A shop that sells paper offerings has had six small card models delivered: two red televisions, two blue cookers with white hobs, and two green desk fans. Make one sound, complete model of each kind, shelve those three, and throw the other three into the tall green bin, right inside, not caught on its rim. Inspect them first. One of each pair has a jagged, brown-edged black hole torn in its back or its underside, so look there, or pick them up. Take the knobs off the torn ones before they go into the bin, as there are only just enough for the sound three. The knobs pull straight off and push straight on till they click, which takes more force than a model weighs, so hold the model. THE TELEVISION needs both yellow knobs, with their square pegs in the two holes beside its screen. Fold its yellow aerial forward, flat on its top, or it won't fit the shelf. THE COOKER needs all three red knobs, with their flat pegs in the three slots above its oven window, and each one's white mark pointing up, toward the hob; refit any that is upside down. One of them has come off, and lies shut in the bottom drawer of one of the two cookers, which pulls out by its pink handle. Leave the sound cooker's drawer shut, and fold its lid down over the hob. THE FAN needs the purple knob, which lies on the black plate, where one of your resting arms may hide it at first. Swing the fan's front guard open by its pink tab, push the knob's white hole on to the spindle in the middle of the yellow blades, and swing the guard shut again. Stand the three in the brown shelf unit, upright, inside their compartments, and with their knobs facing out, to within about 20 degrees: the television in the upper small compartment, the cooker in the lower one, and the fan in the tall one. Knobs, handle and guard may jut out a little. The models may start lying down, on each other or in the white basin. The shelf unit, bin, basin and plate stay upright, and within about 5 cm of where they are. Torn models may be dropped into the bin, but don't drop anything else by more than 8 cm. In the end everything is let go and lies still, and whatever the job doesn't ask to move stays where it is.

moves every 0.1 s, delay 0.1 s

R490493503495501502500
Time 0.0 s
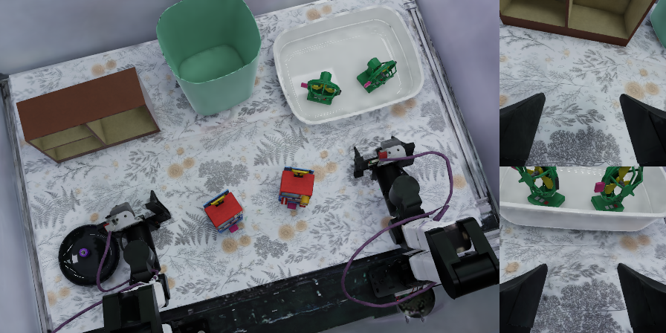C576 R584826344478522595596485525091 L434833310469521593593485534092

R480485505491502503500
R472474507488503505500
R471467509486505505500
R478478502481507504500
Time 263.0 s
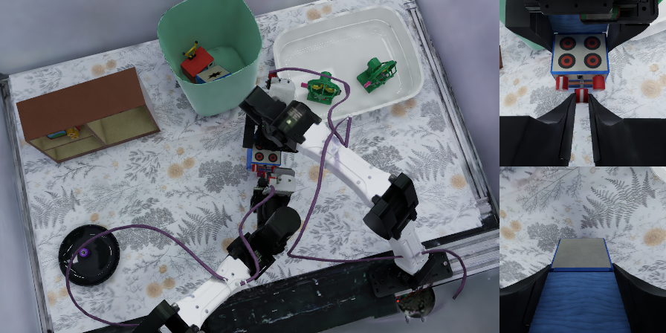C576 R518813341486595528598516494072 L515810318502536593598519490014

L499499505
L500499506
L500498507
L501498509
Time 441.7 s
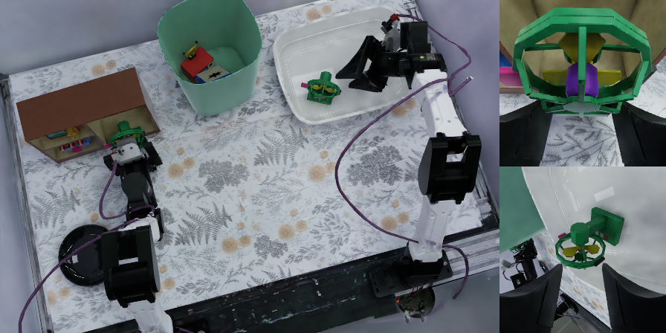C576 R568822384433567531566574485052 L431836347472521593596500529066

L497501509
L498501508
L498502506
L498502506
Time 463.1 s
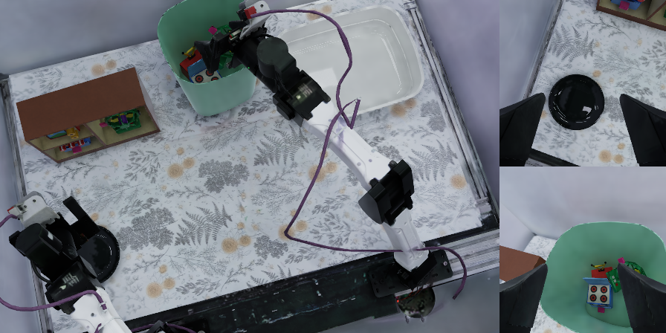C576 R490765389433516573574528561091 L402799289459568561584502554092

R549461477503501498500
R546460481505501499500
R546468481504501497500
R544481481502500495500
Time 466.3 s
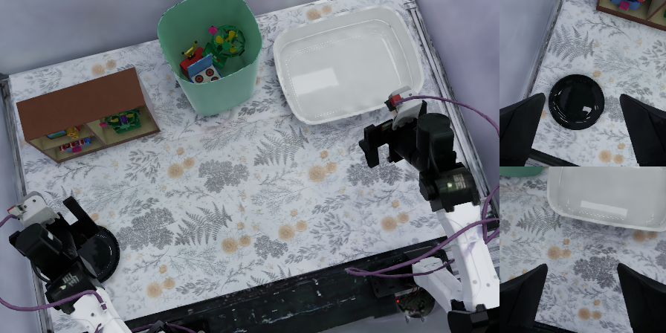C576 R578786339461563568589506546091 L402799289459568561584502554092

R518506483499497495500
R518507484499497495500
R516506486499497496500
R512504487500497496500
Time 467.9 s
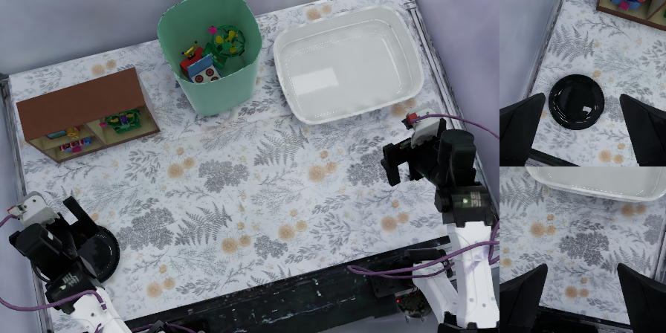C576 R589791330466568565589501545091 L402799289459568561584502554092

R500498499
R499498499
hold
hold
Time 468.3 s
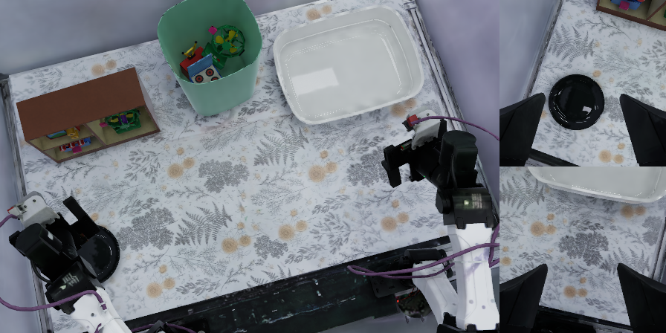C576 R589790329466568565588500547091 L402799289459568561584502554092

hold
hold
hold
hold
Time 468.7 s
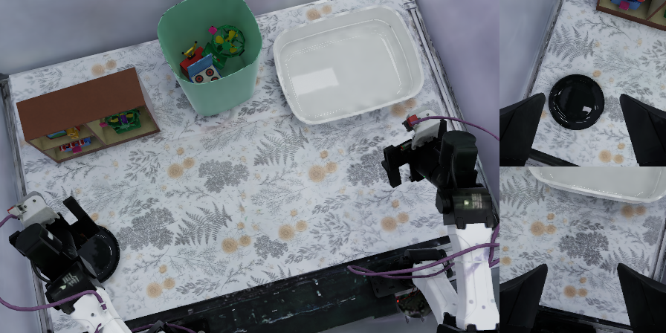C576 R589790329466568565588500547091 L402799289459568561584502554092

hold
hold
hold
hold
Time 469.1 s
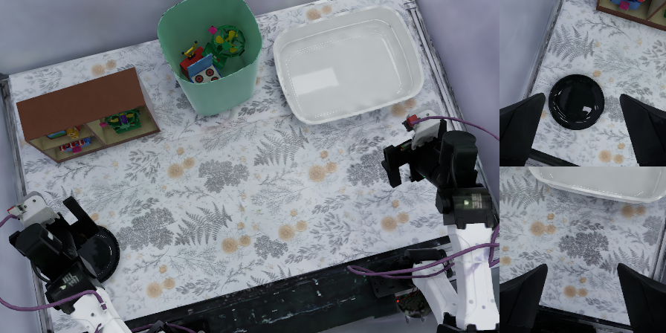C576 R589790329466568565588500547091 L402799289459568561584502554092

hold
hold
hold
hold
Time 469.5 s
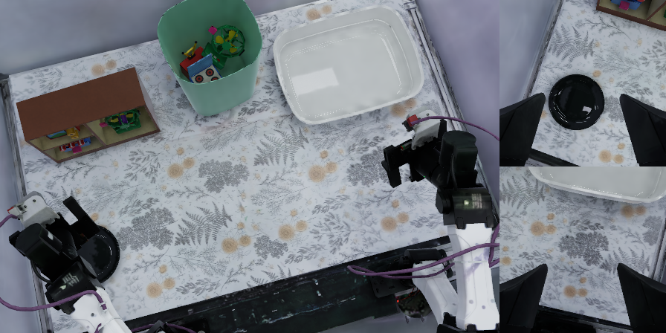C576 R589790329466568565588500547091 L402799289459568561584502554092

done
